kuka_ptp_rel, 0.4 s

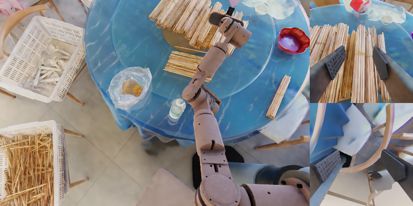R joints -53 64 90 -104 30 138 10, 430 -430 136, 3 -2 -100, -5 -100 2, 82. L joints -143 -92 131 -56 -21 54 -14, 793 196 186, 67 -30 -68, -40 -92 0, 52. Camera 102 525 982, 28 3 -96, 3 -100 -2

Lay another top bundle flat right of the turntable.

L: PTP_REL {A1 2.63, A2 -1.83, A3 -0.85, A4 9.18, A5 2.93, A6 -14.05, A7 1.58}
L: GRIP(46.3)
